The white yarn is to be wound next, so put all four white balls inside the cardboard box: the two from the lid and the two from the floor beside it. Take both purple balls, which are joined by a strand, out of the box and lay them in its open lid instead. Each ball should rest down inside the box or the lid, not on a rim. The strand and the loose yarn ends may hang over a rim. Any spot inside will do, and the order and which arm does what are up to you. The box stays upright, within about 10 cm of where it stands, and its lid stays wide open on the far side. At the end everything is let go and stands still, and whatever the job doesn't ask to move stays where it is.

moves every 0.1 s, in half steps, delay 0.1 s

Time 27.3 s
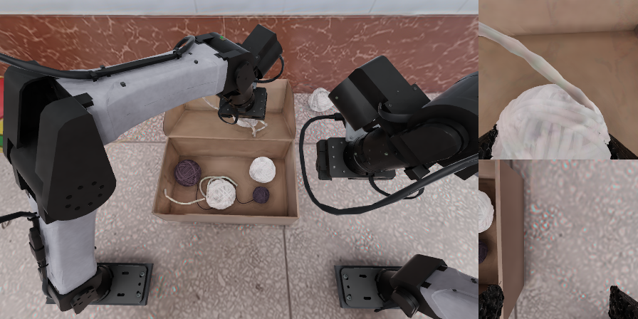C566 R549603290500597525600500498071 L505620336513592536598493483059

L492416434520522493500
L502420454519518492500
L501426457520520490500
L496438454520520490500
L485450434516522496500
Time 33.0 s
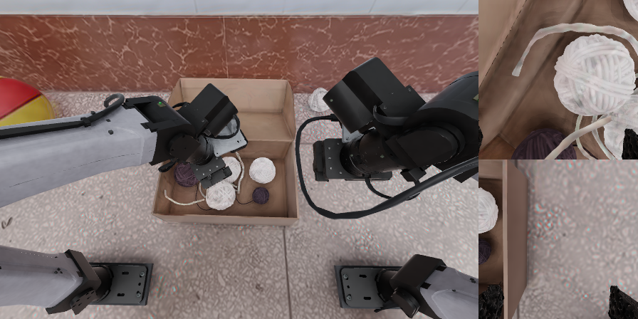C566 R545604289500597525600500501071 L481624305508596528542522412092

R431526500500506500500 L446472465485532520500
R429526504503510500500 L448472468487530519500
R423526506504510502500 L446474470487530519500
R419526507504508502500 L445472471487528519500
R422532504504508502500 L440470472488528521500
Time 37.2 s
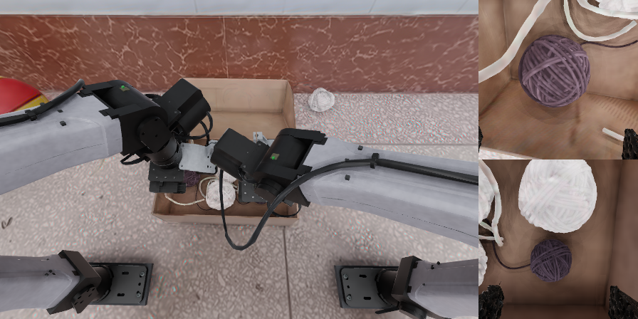C566 R516629286505597524600496499071 L463624298490598515499515401092

R483544507503502508500 L510554517
R481534508504502509500 L513544518505502497500
R484530509503502508500 L510540517505502497500
R489536505 L505548511
R492536503 L500546507
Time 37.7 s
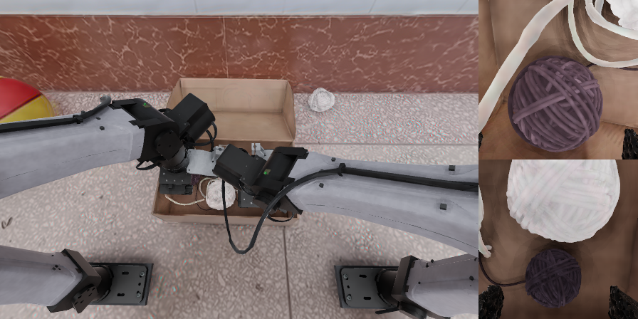C566 R515637286503597525600497498071 L464633301491598517499517401092

R492530503 L502538506
R492520503 L502526506
R491518501 L501526504
R494518502 L500528503
R497522500 L498532501
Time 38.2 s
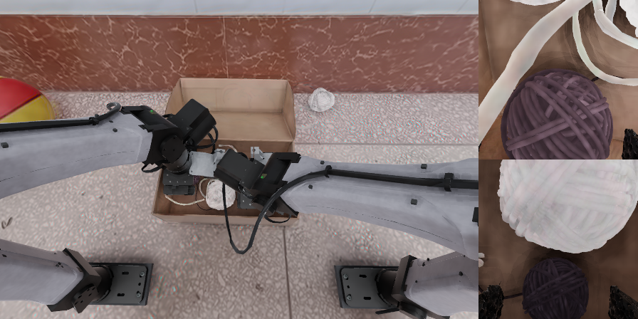C566 R514641286502597525600498498071 L465637302492598518499518402092

R499524498 L497532500
R499522498 L497528500
R497516500498500501495 L497522500498500501495
R494510499500500503495 L498518497498500501495
R496508498498500501491 L498516497498500501491
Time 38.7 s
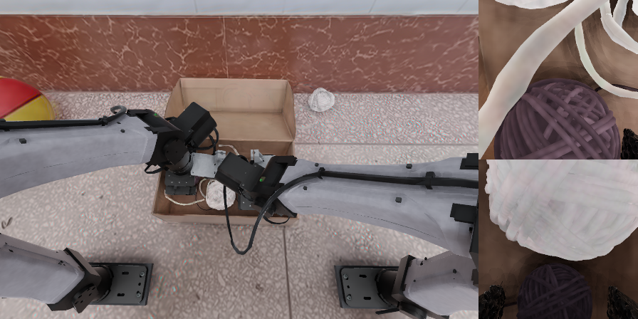C566 R514643286502597525600498498066 L465639303492598518499518402088

R497506500498500501491 L497514495498500501491
R499506498498500501491 L497514495497500502491
R499506498498500501491 L495514493497500502491
R499506498498500501491 L497512495498500501491
R499506498497500500491 L498508497498500501491
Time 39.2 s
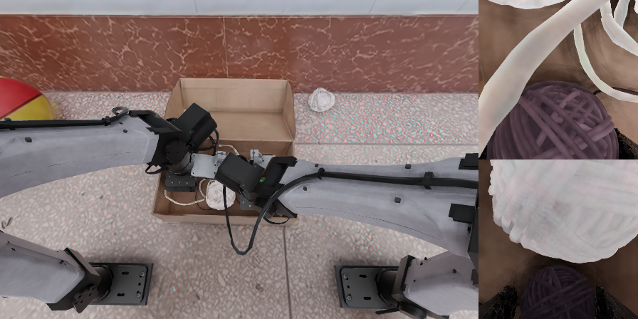C566 R514644287502597526600499498050 L464641302492598517499517401071

R499504498499500498491 L500504500500500500491
R499500498500500500491 L501502502500500500491
R497498500498500501491 L501500502500500500491
R497496500500500503491 L501500502500500500491
R497496500500500503491 L501500502500500500495
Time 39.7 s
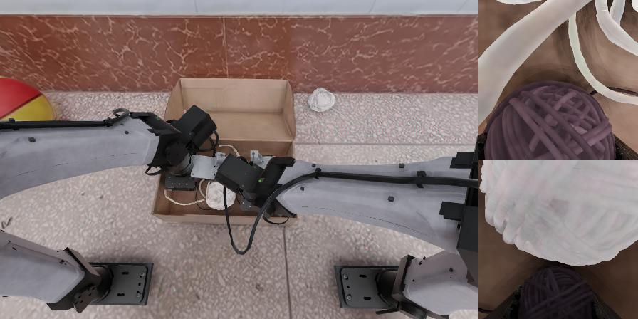C566 R514644286502597525600498498036 L464641302491598517499517401062

R497496500498500501491 L501500502500500500495
R497496500500500500495 L501500502500500500495
R497496500501500502495 L501500502500500500506
R496496501501500502495
R496496501501500502506
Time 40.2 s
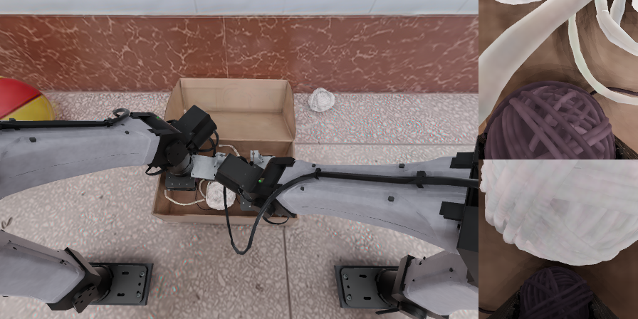C566 R514644286502597525600498498035 L464641302491598517499517401063

R497496500
R497496500
R497496500
R497496502
R497496502
R498496501
R497496502
R497496502
R497496502
R497496502
R497498502
R497498502
R497498502
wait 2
R498476501
R500456503
R500430507
R509414509
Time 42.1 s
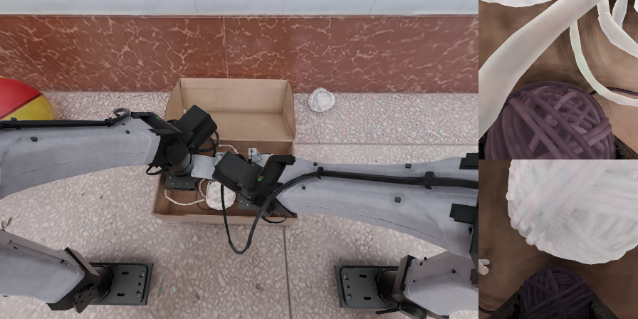C566 R511639288499596527600502498035 L464641302491598517499517401063

R517422507498500494500
R527416520500500490500 L499476496
R536408536501500487500 L500454493
R538406564503500488500 L500418493504486492500
R539410582507498485500 L500388493508472487500
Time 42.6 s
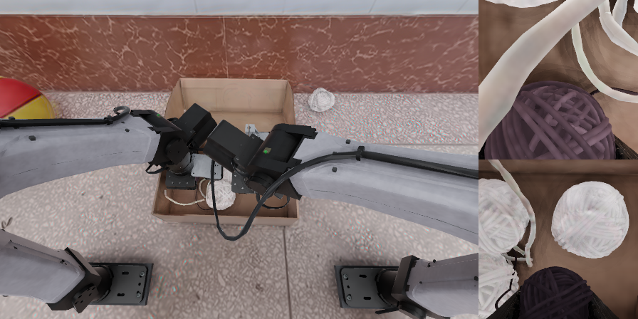C566 R508620295495595530600506496035 L464639302491598516499516401063

R542438586507496483500 L502380499510464483500
R541466584506494481500 L500390503510460483500
R537494579502494479500 L494412499504460485500
R534516582501494477500 L494428502502460486500
R530522587502494479500 L497428510503460483500
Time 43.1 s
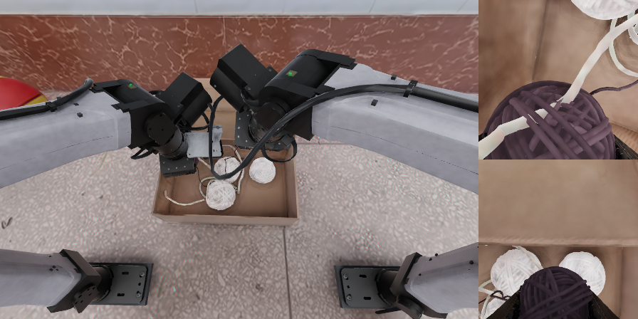C566 R510607313495593537600507495035 L466621306495597522520523405063

R527522589504494482500 L501428519504462482500
R525526593506494484500 L503434528506462481500
R524530596506494484500 L504444534506462481500
R521534598507494485500 L506454535504462482500
R518542600508496487500 L508470539503462483500
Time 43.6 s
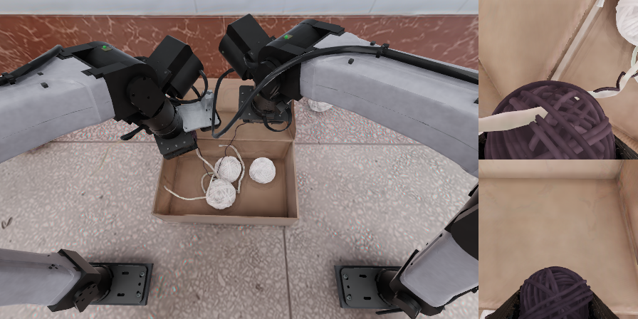C566 R513609329498592539600504496035 L467610315499596528543525413063

R513548601509496489500 L509480540503462483500
R512554602512496489500 L509482543503464483500
R513566597513496491500 L511484549504462482500
R514574591513496491500 L512482555508462480500
R513576587511498492500 L513486552508462480500
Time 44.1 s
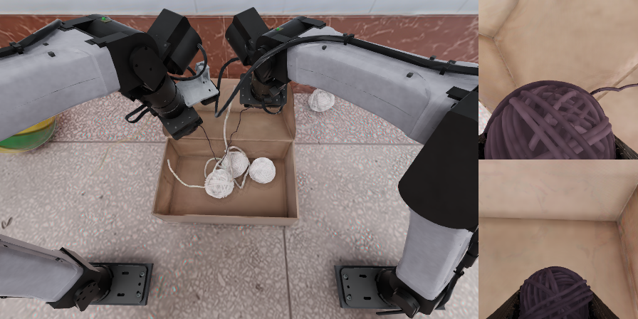C566 R514617344500591542600502497035 L468608325500595530562523425063

R510582579513498493500 L514490557508462480500
R510590572514498495500 L517490569511458477500
R512580558514500495500 L518490563512464479500
R515588546510500493500 L520494572515460477500
R520598535506500491500 L522498582519456474500
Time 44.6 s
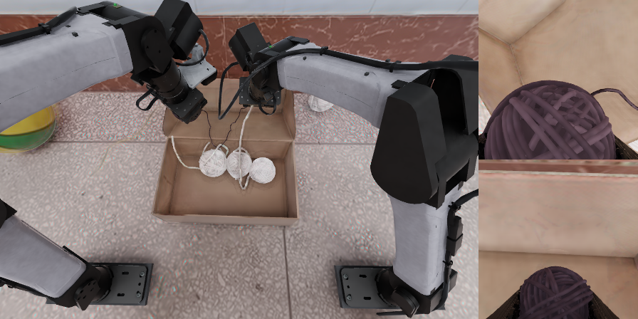C566 R512627353498588547600503498035 L468610334500595531578520440063

R523596528503500490500 L526506597521450470500
R526592523503502490500 L525514603522446469500
R527570517503502490500 L522526600523444471500
R526554516503502490500 L523532594525444470500
R527544513503502490500 L520516576524456475500
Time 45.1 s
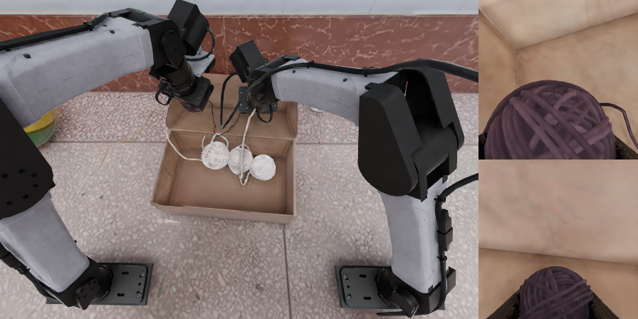C566 R512636355498588548600504499035 L471620346500594534593512465063

R527544510500502490500 L516520574527458476500
R529546509499502488500 L512522575531458478500
R529546506499502488500 L511526573531458478500
R528542505497502490500 L505534565529462482500
R521530502499500491500 L503528566531466485500
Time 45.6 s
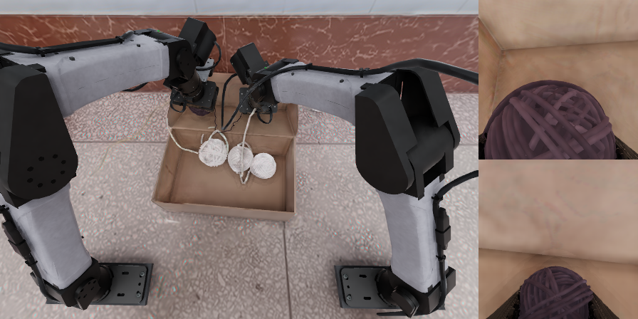C566 R514639356500587549600501498035 L473629351502593536598505483063

R512516499 L500520559530470486500
R504512492 L497520537520476490500
R499510488 L497520524515480494500
R497508490 L497520520512486496500
R497508490 L496520515510488497500
